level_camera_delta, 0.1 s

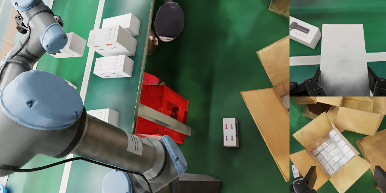R 188 436 96, 18 89 42, 93 -1 -38, 88. L -751 597 527, -51 85 11, 21 0 98, 68. Camera 1584, -49 81 32, 86 51 0

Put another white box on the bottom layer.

L507497495500499500499
